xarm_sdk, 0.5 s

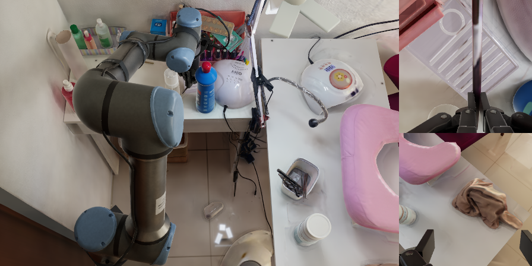R 379 -368 418, 47 -2 -88, -2 -100 1, 88. L 556 536 42, -10 -8 -99, 19 -98 6, 7. Camera 67 -23 1240, 29 30 -91, 72 -70 0
right.set_servo_cartesian([378.8, -368.3, 417.9, 179.3, -28.3, -1.0])
right.set_gripper_position(850)
left.set_servo_cartesian([555.6, 536.2, 41.7, 176.8, 6.7, 10.8])
left.set_gripper_position(70)

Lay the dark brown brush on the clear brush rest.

left.set_servo_cartesian([554.9, 535.6, 25.8, 176.8, 6.7, 10.7])
left.set_gripper_position(0)
